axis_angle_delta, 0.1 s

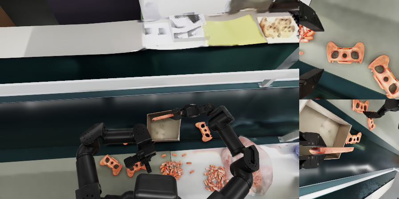R 538 -106 171, 2 75 -66, 91 25 32, 18. L 244 45 88, -9 -6 -99, 89 45 -11, 98. Camera 61 22 1287, 46 2 -89, 7 -100 1

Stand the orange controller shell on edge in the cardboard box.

right position: 1.0 -0.2 -0.2; rotation: -0.43 0.10 -0.90 2.2; gripper: 0.0
left position: -0.5 0.1 -1.0; rotation: 0.53 -0.57 -0.63 3.0; gripper: 9.8
